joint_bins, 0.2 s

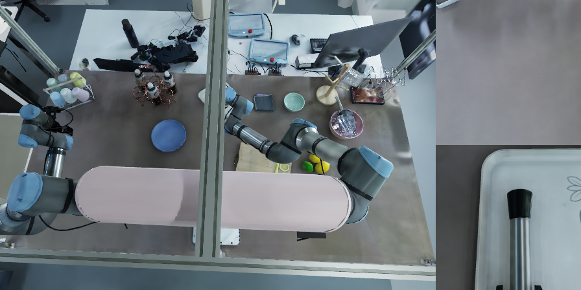R joints 41 -19 27 -45 111 24, 707 6 26, 21 18 -96, 65 -76 0, 37. L joints -93 -81 -92 -99 -135 0, 432 891 196, 5 3 -100, 3 -100 -3, 88. Camera -142 -28 1608, 35 2 -94, 3 -100 -1

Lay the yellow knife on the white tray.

129 127 133 124 129 127 111 128 128 128 128 128 128 255
